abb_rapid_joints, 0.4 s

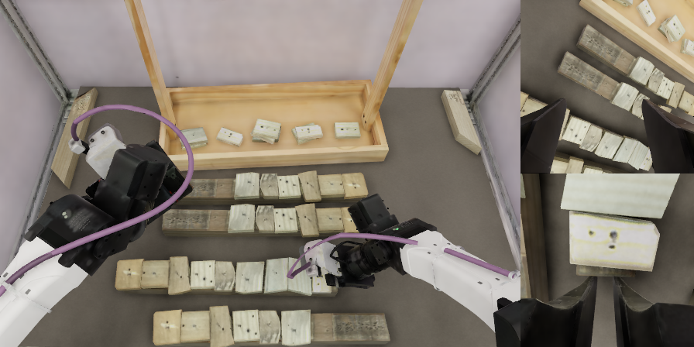R joints 24 86 44 -37 -27 -69, 215 -153 37, -5 50 -86, 100 9 -1, 17. L joints -31 70 71 -49 -30 -58, 308 190 253, 74 12 -66, 45 -81 36, 82. Camera -20 6 875, 51 1 -86, 1 -100 -1
T_ROB_R: MoveAbsJ [24.0,85.5,43.7,-36.5,-27.4,-68.6], vmax, fine, tool0;
T_ROB_R: g_MoveTo 16.7;
T_ROB_L: MoveAbsJ [-31.3,70.2,70.8,-48.6,-29.6,-57.9], vmax, fine, tool0;
T_ROB_L: g_MoveTo 82.1;

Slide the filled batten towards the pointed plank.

T_ROB_R: MoveAbsJ [36.7,91.5,50.7,-27.1,-24.3,-52.6], vmax, fine, tool0;
T_ROB_R: g_MoveTo 16.2;
T_ROB_L: MoveAbsJ [-33.6,80.8,78.9,-71.7,-30.1,-84.7], vmax, fine, tool0;
T_ROB_L: g_MoveTo 81.9;
